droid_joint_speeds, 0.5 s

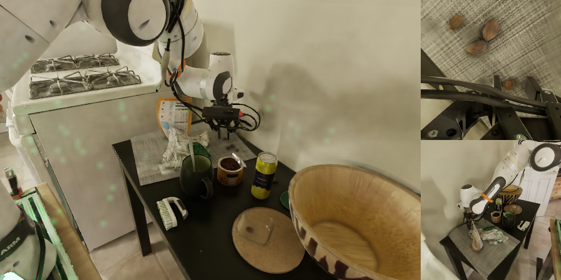R joints -2 50 12 -88 -19 144 -12, 728 97 23, 13 -2 -99, -52 85 -8, 35. Camera 106 -430 512, 61 59 -53, 72 -70 4

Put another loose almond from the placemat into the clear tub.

[-0.01, 0.00, 0.01, 0.00, -0.01, 0.00, 0.01, 0.61]
